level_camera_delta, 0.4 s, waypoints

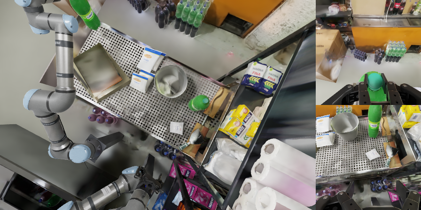R -27 897 -268, 29 87 40, 82 -1 -57, 87. L -490 865 712, 29 71 64, 91 0 -41, 31. Camera 1333, -1 100 8, 100 1 0

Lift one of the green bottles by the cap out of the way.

L500574499500500500469
